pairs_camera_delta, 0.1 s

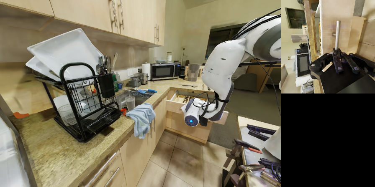R 481 165 815, 53 0 85, -13 99 8, 11. Camera 382, -5 -93 -36

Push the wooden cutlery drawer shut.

position x=+23 y=-17 z=+38 rotation rx=-0.2 ry=-0.2 rz=+0.1 grip=-11
